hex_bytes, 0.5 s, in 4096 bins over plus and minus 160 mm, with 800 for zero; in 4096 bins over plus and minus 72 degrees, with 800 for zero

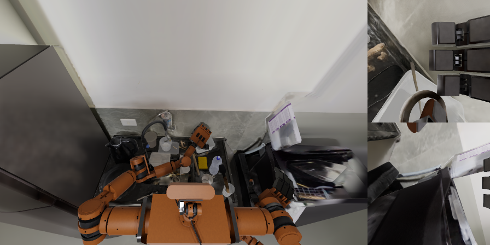R 518 943 365, 1 61 79, -100 3 0, 114, tips -129 -30 147, -227 -163 110, -205 -195 107, -176 -221 96. L 174 1027 756, -23 92 33, -20 -37 90, 10, tips -135 68 121, -115 86 112, -83 104 112, -59 127 101. Camera 1258, 2 74 68, 100 -3 0

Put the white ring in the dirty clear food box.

8008008008008008000008008008008008008008008008008008008007B57BA90E800800800ECD800800800800800800800800800800800800
